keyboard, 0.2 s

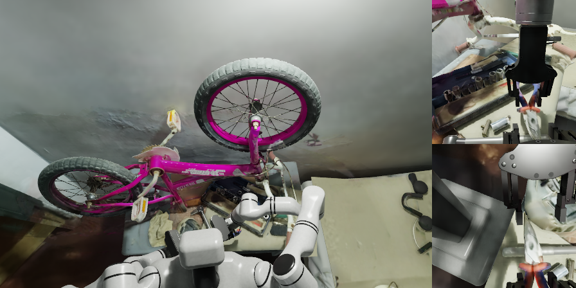R 16 1288 210, -26 96 -13, -44 0 90, 37. L -64 1255 177, 69 61 38, 47 1 -88, 46. Camera 1398, -1 89 45, 100 1 0

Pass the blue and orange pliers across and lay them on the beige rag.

R> r1 x37 L> d7 f6 w2 x1
